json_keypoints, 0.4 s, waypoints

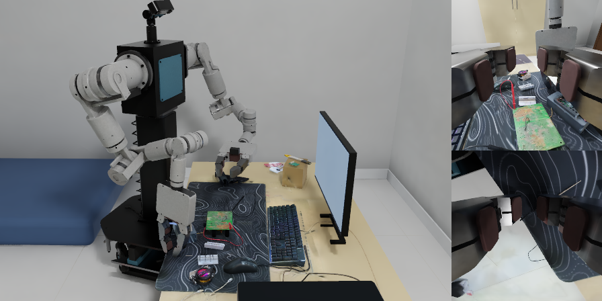R 252 -382 12, -11 1 -99, 96 -27 -10, 34. L 375 -120 258, 8 -99 -8, -100 -7 -4, 46. Camera 940 -1678 962, -32 88 -34, 94 34 0
{"right": {"points": [264.4, -383.0, 131.3, 225.7, -375.1, 14.9, 277.6, -389.5, 9.2]}, "left": {"points": [366.1, -0.3, 267.5, 342.4, -122.0, 256.6, 408.1, -117.1, 259.1]}}

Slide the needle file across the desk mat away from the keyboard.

{"right": {"points": [257.4, -387.4, 131.4, 219.0, -380.0, 14.8, 270.6, -393.9, 9.3]}, "left": {"points": [363.8, -0.8, 265.1, 341.0, -122.4, 254.1, 404.9, -117.7, 256.7]}}
